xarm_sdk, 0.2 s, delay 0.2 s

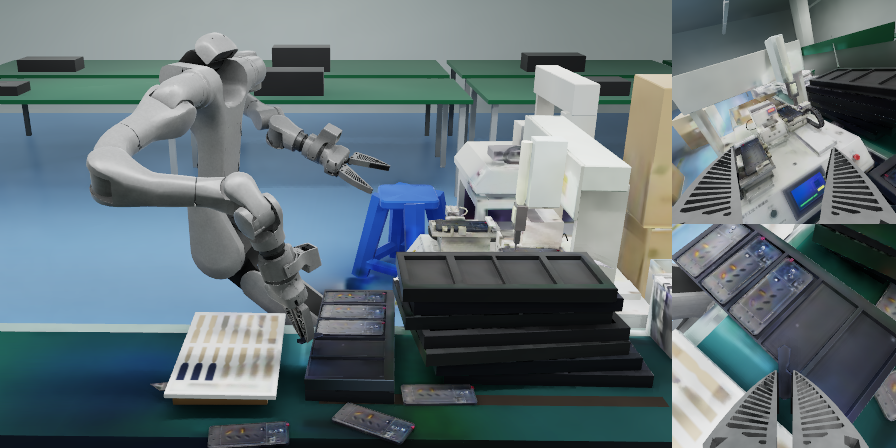R 375 -340 103, 17 29 -94, 85 -52 0, 16. L 367 255 307, 94 -1 -35, -11 -96 -27, 119. Camera 948 -1736 922, -32 88 -34, 94 34 0
right.set_servo_cartesian([374.9, -339.7, 102.6, -179.7, -19.8, 58.5])
right.set_gripper_position(117)
left.set_servo_cartesian([366.7, 255.4, 306.8, -142.4, -64.0, -41.1])
left.set_gripper_position(843)

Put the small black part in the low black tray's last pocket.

right.set_servo_cartesian([451.0, -369.6, 109.8, -180.6, -20.8, 33.1])
right.set_gripper_position(0)
left.set_gripper_position(842)
